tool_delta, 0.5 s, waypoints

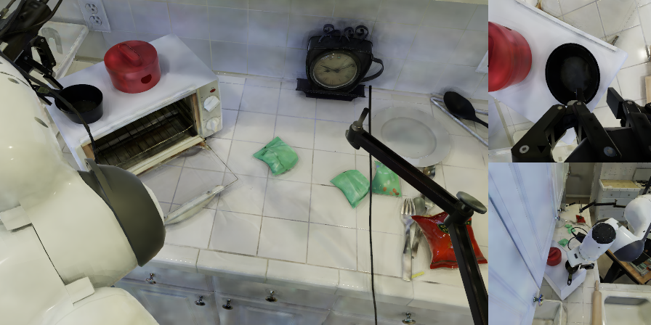R -383 549 576, 28 95 13, -42 24 -88, 35. Camera 840, 0 80 59, 100 0 0

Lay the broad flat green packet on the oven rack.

R583503515495493506499
